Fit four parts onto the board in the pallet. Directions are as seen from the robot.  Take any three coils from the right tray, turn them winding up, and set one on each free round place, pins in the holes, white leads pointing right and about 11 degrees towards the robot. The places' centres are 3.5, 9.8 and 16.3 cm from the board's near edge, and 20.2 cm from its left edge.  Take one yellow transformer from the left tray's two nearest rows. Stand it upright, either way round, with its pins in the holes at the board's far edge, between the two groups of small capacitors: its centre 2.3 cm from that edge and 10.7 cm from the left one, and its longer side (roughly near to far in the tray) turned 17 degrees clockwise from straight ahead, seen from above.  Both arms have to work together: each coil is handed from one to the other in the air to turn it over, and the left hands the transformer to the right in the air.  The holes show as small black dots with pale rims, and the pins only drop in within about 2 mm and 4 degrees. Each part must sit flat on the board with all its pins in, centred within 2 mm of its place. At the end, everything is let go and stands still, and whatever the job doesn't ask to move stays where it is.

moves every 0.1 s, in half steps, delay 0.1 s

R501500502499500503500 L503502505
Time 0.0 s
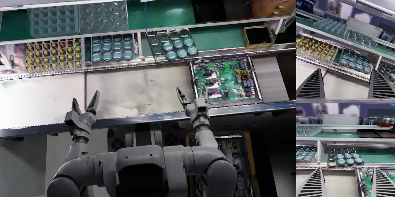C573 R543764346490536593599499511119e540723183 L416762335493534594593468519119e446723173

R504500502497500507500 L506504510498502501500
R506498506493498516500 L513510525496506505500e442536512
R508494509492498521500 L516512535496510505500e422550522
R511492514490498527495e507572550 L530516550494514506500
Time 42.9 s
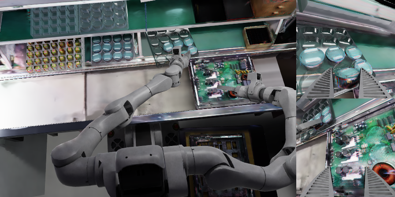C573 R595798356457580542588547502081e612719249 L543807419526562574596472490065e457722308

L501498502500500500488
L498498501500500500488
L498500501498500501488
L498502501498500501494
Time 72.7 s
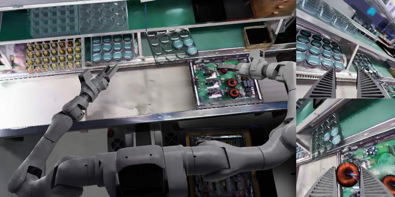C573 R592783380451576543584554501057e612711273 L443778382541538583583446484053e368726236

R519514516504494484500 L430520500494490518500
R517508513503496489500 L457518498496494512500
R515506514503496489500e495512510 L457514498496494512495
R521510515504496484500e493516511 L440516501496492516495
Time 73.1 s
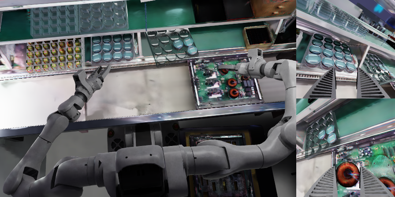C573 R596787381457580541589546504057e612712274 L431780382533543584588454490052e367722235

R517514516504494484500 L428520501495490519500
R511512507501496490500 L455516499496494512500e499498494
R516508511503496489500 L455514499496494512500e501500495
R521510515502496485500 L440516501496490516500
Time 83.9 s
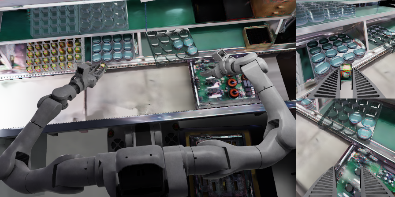C573 R568791379466588533573502569061e610718274 L430788385540558571587500451028e363712249

R434482488502480503500 L544486492501524502500e503506512
R432482485502476503500 L552486490503528501500e505512516
R441480491502478503500 L549490489500524500500
R443478495504480502500e488516519 L548488490500524500500
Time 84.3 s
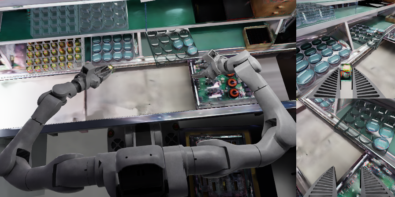C573 R557789376460587529563504577061e609719276 L439786382550558564578500438028e363712251

R435474493504476502500e485524521 L552484490503528501500
R434482488500480504500 L545486494503524501500
R438478493502480503500 L549482496502524499500
R432474492505476504500 L556482492502528499500
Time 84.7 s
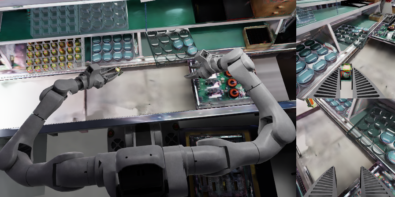C573 R545786374455586523551504586061e607721279 L449786378561559553566500425028e364713256

R439474495505478504500 L548480494503524498500e510516529
R440476494504478502495e485512525 L549478496504524500500e512518532
R432474492504476502495e481512530 L558484488502528499500
R435474493505480504500 L551484492502524499500
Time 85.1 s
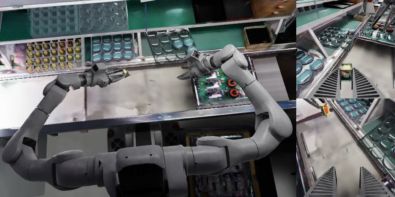C573 R533783371450585517537504593057e605722284 L460785375570559541550500414028e366715263

R437472496505480504500 L550480498502524499500
R433478489504476502500 L558482491502528499500
R439474495505478504500 L552478497504524500500
R437472496505478504500 L551480495504524500500
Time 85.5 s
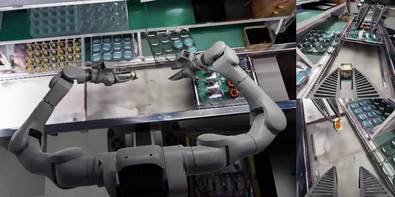C573 R521780369447584511523502597056e601723290 L471783371576559527534500406028e369717272

R437478492502478503500e487486536 L553484491502526499500
R440476494504480502500e490480537 L550482493502524499500
R470474509505490501500 L530484503503514498500
R473480505504490502500 L524486502502512499500
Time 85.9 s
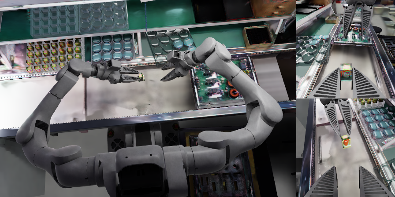C573 R510776367445583505509501600056e598722296 L481781369580558514517501402028e373719281

R468490494501488502500 L525494494500512500500
R469490495501490502500e497484518 L526490496502512499500
R476490498501492502500e502478515 L522492498502510499500
R485484507504494502500 L518494499502508499500
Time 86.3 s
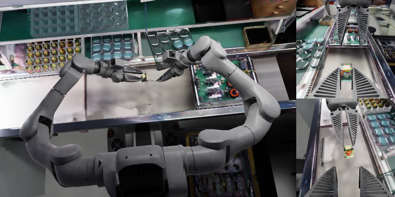C573 R505776365444583501503501600056e597721299 L484780368581558508510500401028e376719284

R486488504 L513494499502506499500
R492496498 L507496500e499482514
R491498496498496501500e504484507 L507498500501504502500e499480514
R490498495e503480510 L501492509
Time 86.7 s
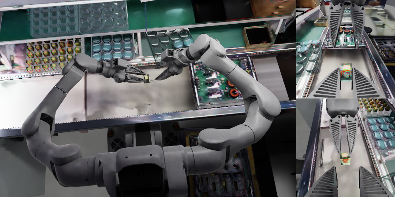C573 R503775366443582500500500600056e597719301 L487780366581558505506500400028e377718287

R491486508503498501500 L506492506502504499500
R490490503503496501500 L509498499
R489496497 L509498499500504500500
R493498497 L504498500e499486510
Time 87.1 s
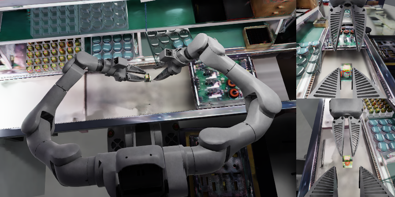C573 R501773366443582499498500600056e597717302 L488780367581558503504500400028e377716289

Re504490502 Le498486508
Re504490502 L496494509
R499494503 L499496505
R497496499 L499498503
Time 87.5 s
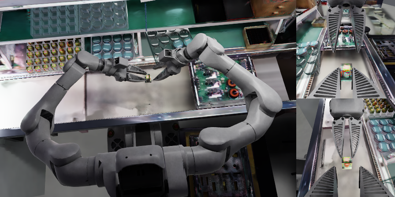C573 R501773366443582499498499600056e597716302 L489780366581558502503500400028e377715290

hold
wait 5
R497504499
R496510500
R488520500
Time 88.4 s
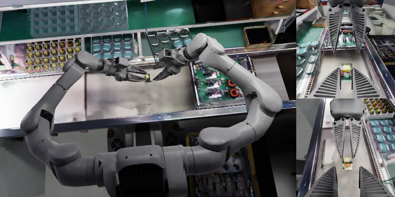C573 R500773366443582499497499600056e597716303 L489779367581558503503500400028e377715290

R486528499
R484534500500498500494
R485536502499498498494e492504507 Le496484505
R488530503501500497491e494500506 Le496482505
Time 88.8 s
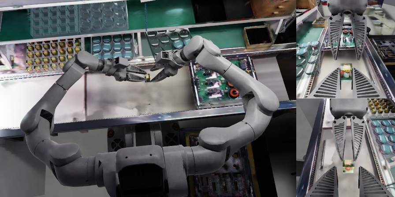C573 R497779365443582498496500600051e595718303 L489780366581558502503500400028e377715290

R489510509503502501495 L495494508
R491508505501500502495
R495510499 L501504497
R500508500499500498494 L501504497
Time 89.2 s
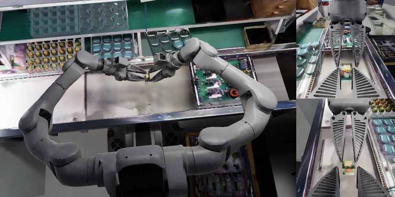C573 R494781365442582498496499600043e595719304 L489779367581558503503501400028e377713291

R503506501499502498488
R504504502501502497488
R505504501501502497488
R505504501500500500489 L498500504
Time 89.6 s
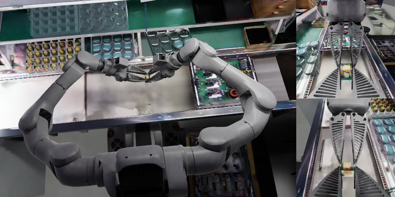C573 R494782365443582498496499600031e594719304 L489779366581558502503500400028e377713291

R504502502500500500494 L498500504
R503504501499500498494
R504504500499502498494 L499500503500500500518
R504504500499502498504 L499500503500500500518
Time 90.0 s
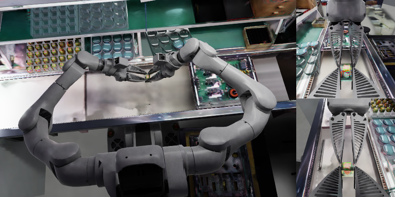C573 R494782365443582498496499600030e594719304 L489779366581558503503500400031e377713291

L500500500500500500512
hold
hold
hold
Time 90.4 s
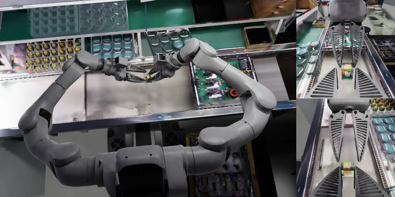C573 R494782365443582498497500600030e595719304 L489779367581558503503500400044e377713291

hold
R508498502500504500500 L496496498
R515498502500508500500 L490494499
R534496505500518500500 L476486498
R548496506500524500500 L467478496e483472491
R565504507499532498500 L458470497e478464487
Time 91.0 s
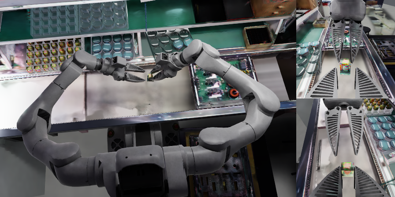C573 R499780367443582506507498600030e599717299 L486777366582558502503500400044e375711289

R573510509497536499500 L450464502
R577516512497538499500 L453466500
R577520514497538499500 L460472499
R575522516496538498500 L471480499
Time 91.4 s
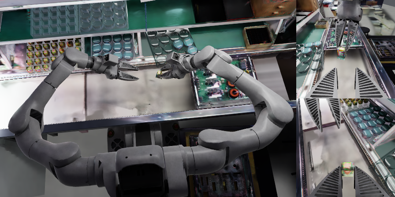C573 R511781371445581518530499595030e605714291 L478772366581558503503500400044e372706287

R573520517496538498500e521490457 L480486498
R571518518499538498500e519492458 L490492499
R570534504495538499500 L495494499e497480502
R569536502495538499500 L499496498e496480505
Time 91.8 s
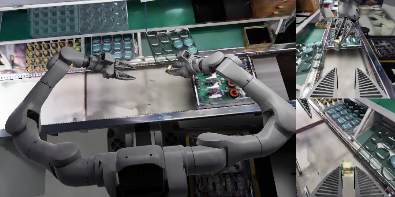C573 R524782376452581533555499584030e610710283 L475770366581558502503500400044e371704286

R570520516497538499500 L495492508
R571516520499538498500e507498470 L498494504
R570526516497538499500
R568542501494538501500
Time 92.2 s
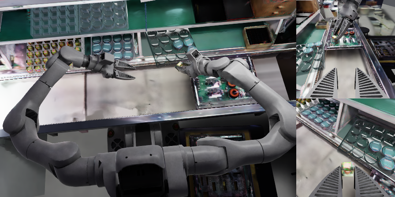C573 R537783382463581545575498566030e612708277 L475769366581558503503501400044e370702287

R568532508496538500500e496534474
R568534508494538501500e488558479
R563528508495538503500 Le498484504
R561518517499538503500 Le499482505
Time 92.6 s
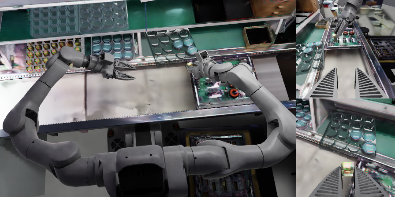C573 R551787385476582552590499543030e611714273 L475770366581558502503500400044e370702287

R562518518498538501500e475566494 L496492509
R563512523499538503500e469572500
R556506527500538504500 L501504497
R560506527500538504500 L501504497
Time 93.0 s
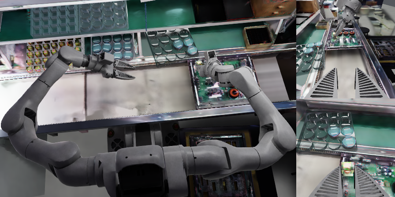C573 R564791388491582556598499518030e607724272 L474769366581558503503501400044e370700287

R563504530502538503500
R563508530501538502500
R557512529501536502500
R532500523504522502500 Le499486503
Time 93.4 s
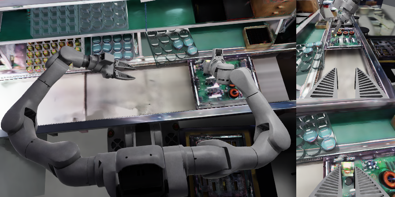C573 R578794393507583556599499489030e604729273 L475769366581558503503500400044e370699287

R521510520504512502500 Le498484504
R525522515501510502500e502494503 L497494507
R525524515501512502500e505492504
R522514517503508501500
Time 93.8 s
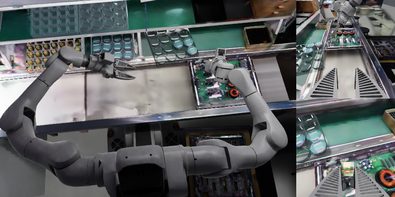C573 R582798395510582556598500482030e603731273 L475769366581558503503501400044e370698288

R514514515
R512514512
R509512511
R508508509
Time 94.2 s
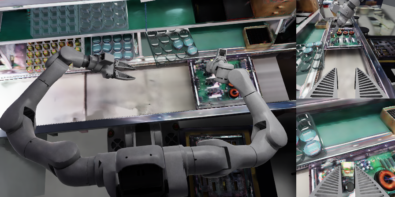C573 R584802396511582556598500481030e603731274 L475769366581558503503500400044e370698288

R507506508
R507506508
R506508506 Le499486503
R507508508 Le499486503
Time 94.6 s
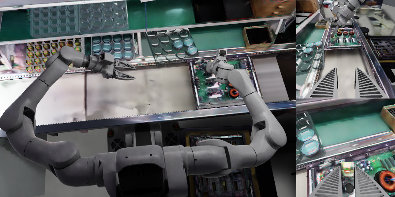C573 R585804397511582556598500481030e603731274 L475770365581558502503499400044e370697288

R505504509e503494505 L497492507
R504500507e505492504
R504494507 L501506495
R500496504 L501504497
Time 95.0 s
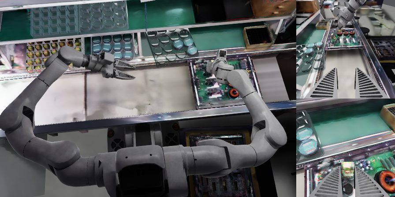C573 R586805397511582556598500481030e603731274 L475769366581558503503501400044e370696288

R499496503
R500496504
R499498503
hold
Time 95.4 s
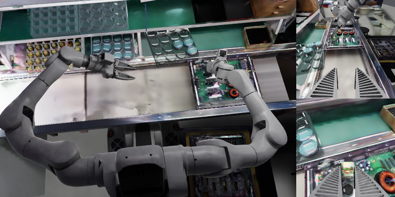C573 R585805398511582556598500481030e603731274 L475769366581558503503500400044e370696288

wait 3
R501504502
R501508502
R502510503
R505510504
R504508502
R504508502
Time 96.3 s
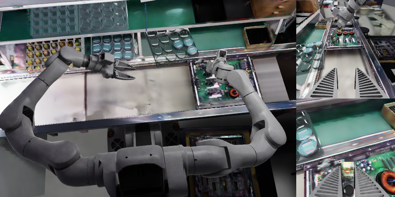C573 R585806398510582556598501481030e603731274 L475769366581558503503500400044e370696288

R503508501
R503510501
R504506502
R503504501
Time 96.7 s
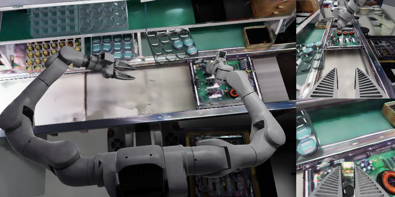C573 R585808398510582556598501481030e603732274 L475769366581558503503500400044e370696288

R504500502
R504500502
R504500502
hold
hold
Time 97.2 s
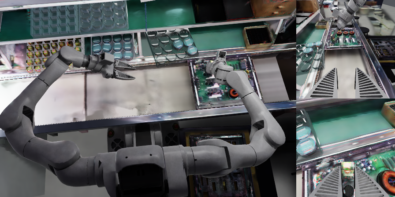C573 R586808398511582556598501481030e602732274 L475769366581558503503500400044e370696288

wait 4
R500502500
R500504500
R500504500
R500504500
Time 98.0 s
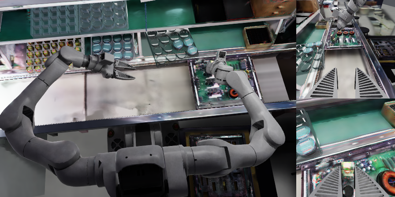C573 R586809398511582556598500481030e602732274 L475769366581558503503500400044e370696288

R500504500
R501504502
R501504502
hold
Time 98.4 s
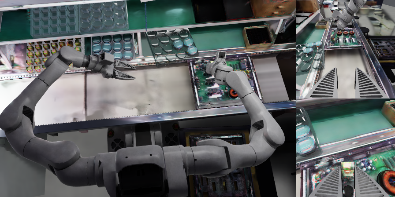C573 R586810398511582556598500481030e602733274 L475769366581558503503500400044e370696288

R500502500
hold
R500504500
R500504500
R502504499
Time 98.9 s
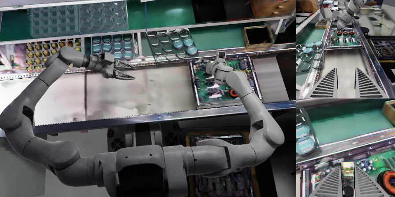C573 R586810398511582556598500481030e602733274 L475769366581558503503500400044e370696288

R500500500
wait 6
R501500497
hold
R501502497
hold
hold
R500500500
hold
hold
hold
R500500500500500500519
R500500500500500500519
R500500500500500500513
